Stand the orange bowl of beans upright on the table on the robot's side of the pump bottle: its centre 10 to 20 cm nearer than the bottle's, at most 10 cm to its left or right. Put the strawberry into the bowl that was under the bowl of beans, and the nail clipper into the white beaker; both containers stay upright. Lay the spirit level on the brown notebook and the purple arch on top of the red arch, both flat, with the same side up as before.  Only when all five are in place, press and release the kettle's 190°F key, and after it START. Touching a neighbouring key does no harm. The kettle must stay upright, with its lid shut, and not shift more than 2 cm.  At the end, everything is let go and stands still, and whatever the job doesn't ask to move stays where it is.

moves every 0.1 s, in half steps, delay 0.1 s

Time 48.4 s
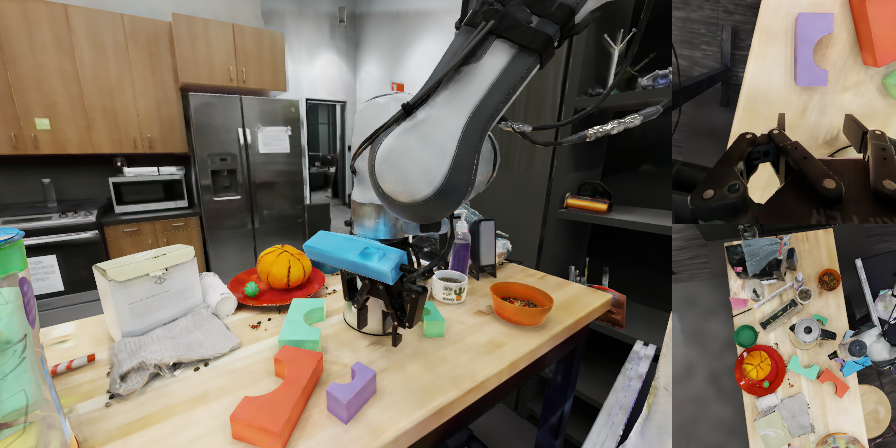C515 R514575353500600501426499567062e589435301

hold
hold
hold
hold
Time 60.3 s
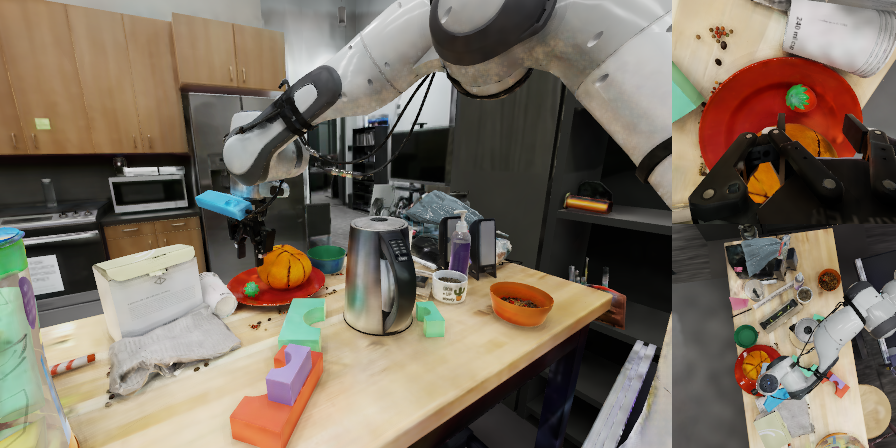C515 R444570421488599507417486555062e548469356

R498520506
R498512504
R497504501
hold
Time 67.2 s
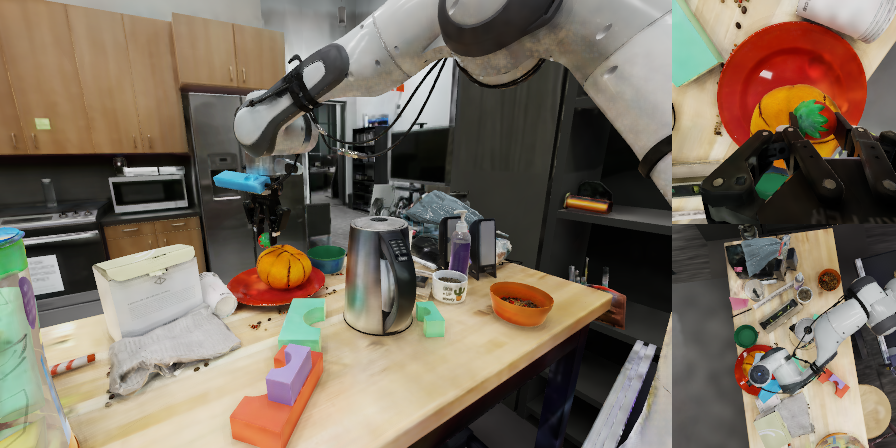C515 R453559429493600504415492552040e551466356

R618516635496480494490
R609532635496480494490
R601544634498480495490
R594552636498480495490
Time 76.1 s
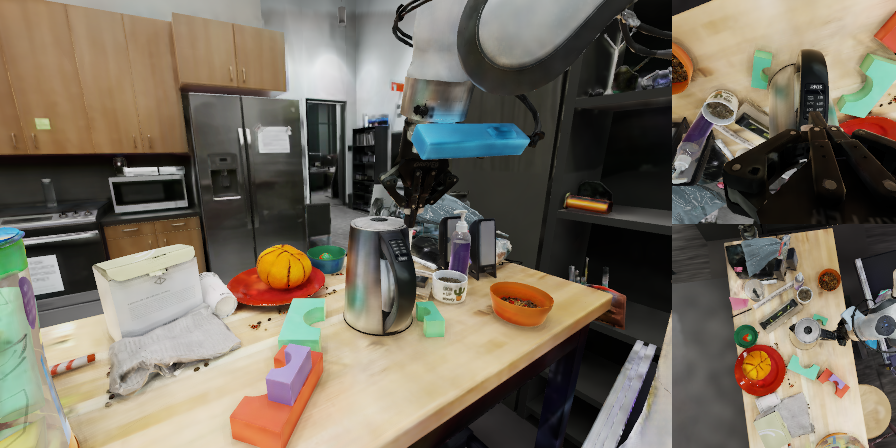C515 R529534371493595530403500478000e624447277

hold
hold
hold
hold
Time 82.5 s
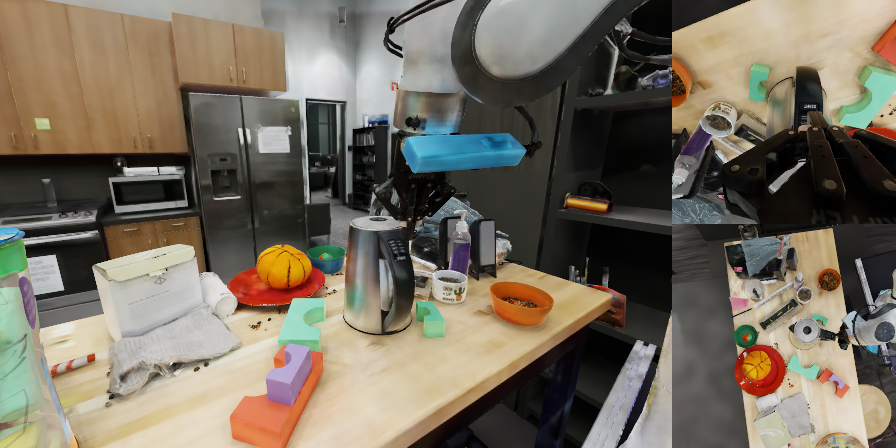C515 R527535367496596526402501480007e623445279

R504432476481494499540
R504470480486494498540
R504486480489494500540
R501490481489494500540
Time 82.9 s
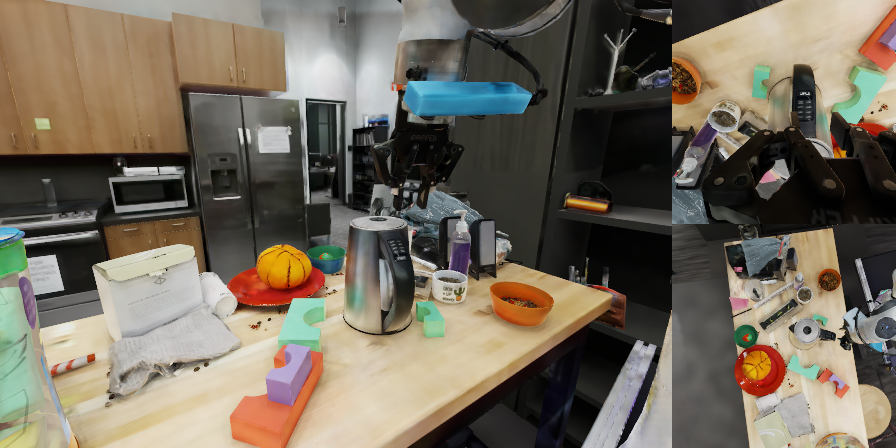C515 R527525366496598521402501480042e625446280

R501490481489494500540
R502488486492496499532
R499488491496498500523
R500492496497498501514
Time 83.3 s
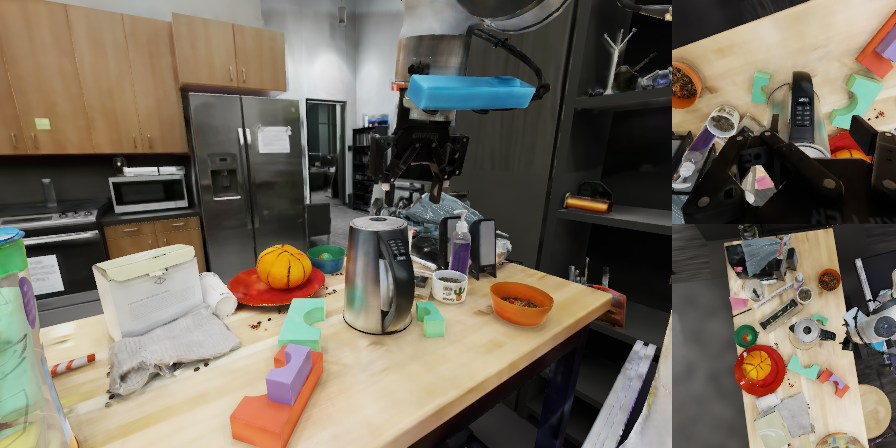C515 R527524364496598517402500478078e626446280

R500498500500500500506
hold
hold
hold
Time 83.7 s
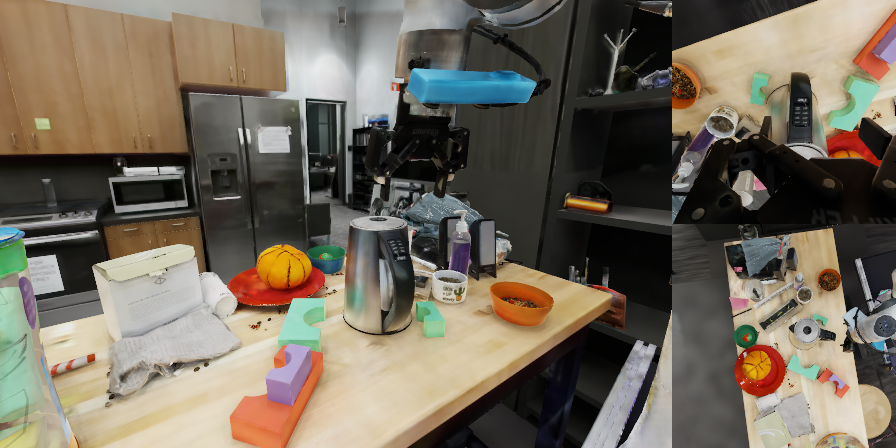C515 R527524363496599516403500477088e626446281

hold
hold
hold
hold
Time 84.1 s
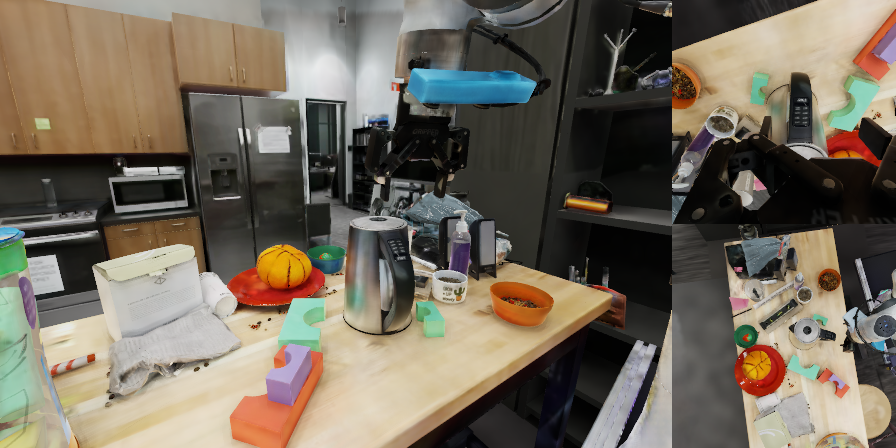C515 R527524363496599516403500477088e626446281

hold
hold
hold
hold
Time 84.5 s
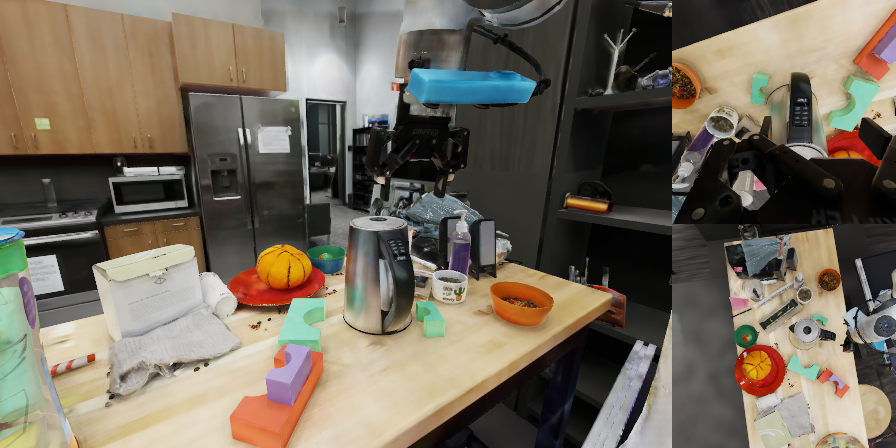C515 R527524363496599516403500477088e626446281

hold
hold
hold
hold
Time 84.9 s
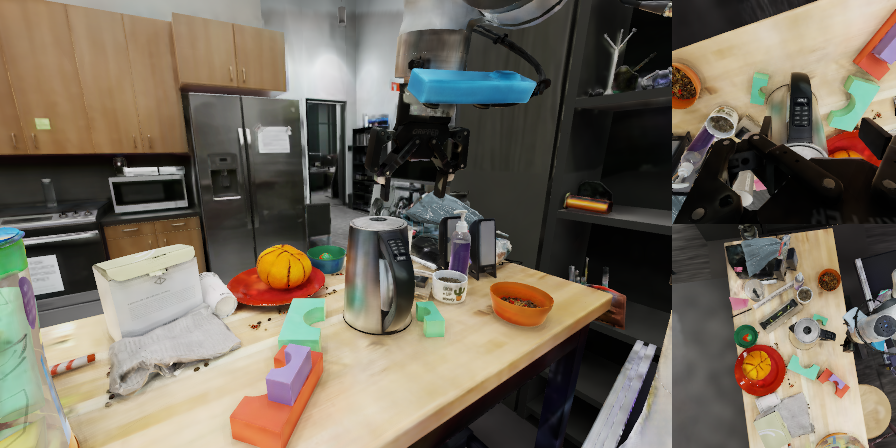C515 R527524363496599516403500477088e626446281

done
